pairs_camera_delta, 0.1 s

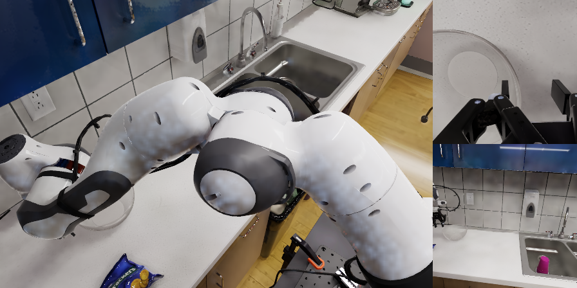R -373 217 839, 3 61 79, -49 70 -52, 52. Camera 881, 0 -70 -72

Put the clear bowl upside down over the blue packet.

position x=-7 y=-8 z=+6 rotation rx=+1.8 ry=-2.0 rz=-4.9 grip=+1
